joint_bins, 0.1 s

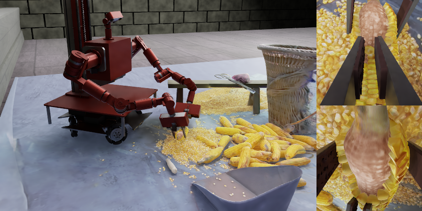R joints 151 -95 -131 -43 44 77 119, 498 -61 92, 19 32 -93, -98 0 -20, 60. L joints -133 -100 134 -41 -69 57 70, 504 -6 124, 0 -76 -65, -100 -1 1, 9. Camera 947 -1677 904, -32 88 -34, 94 34 0

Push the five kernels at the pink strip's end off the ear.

128 128 128 128 128 128 128 51 128 130 130 123 129 129 124 23
